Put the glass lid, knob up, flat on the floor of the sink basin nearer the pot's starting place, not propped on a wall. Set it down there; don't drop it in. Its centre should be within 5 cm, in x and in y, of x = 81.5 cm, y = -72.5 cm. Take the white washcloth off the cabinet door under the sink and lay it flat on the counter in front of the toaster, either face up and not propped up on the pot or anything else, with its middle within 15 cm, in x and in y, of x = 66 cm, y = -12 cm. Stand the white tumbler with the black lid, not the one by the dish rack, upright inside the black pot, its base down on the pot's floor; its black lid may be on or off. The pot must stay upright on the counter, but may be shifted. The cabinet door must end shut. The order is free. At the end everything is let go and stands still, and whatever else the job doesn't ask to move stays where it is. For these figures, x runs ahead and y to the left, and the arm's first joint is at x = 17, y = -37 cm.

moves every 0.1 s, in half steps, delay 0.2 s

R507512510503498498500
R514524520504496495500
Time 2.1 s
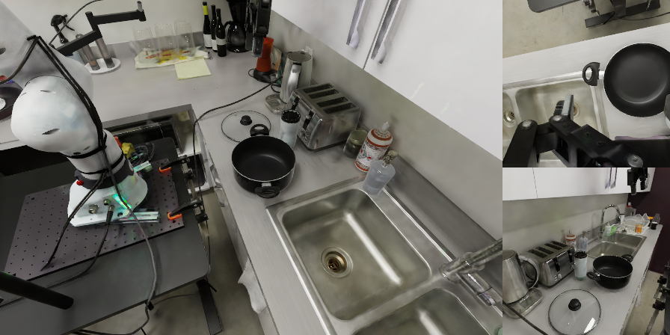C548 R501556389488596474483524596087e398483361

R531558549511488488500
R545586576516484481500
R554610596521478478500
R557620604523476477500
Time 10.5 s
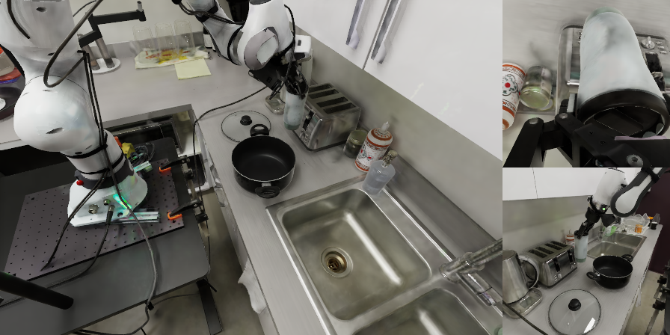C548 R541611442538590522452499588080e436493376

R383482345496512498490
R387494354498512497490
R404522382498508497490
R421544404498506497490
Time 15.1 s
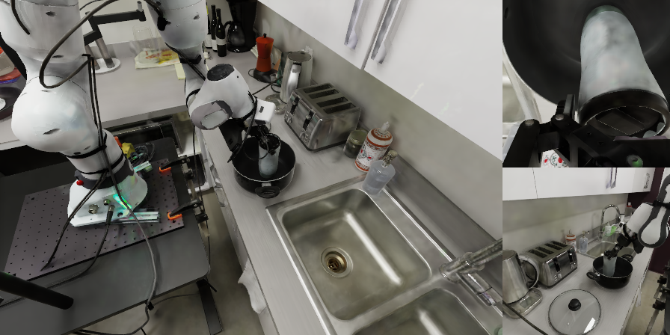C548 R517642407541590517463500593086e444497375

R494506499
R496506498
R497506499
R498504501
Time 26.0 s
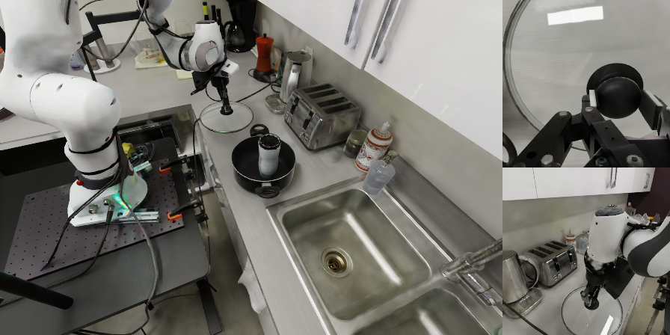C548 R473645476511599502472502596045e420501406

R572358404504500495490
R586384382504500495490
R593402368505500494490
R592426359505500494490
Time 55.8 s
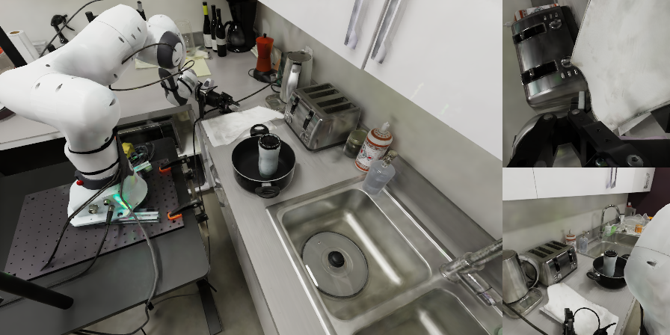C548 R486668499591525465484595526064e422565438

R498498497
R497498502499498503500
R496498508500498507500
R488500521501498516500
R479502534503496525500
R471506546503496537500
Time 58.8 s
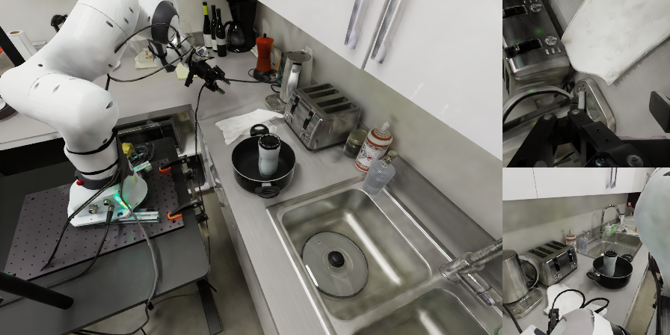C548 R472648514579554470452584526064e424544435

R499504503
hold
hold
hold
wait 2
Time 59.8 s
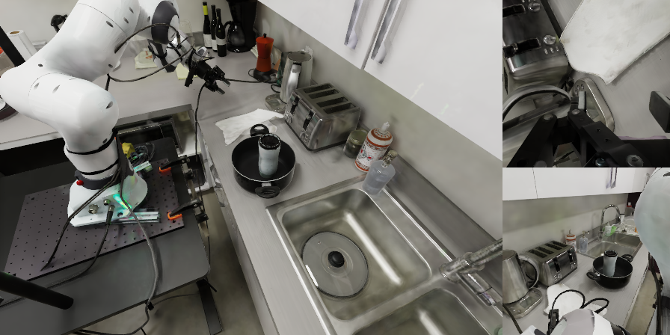C548 R472648514578554470452584526064e424544435

done
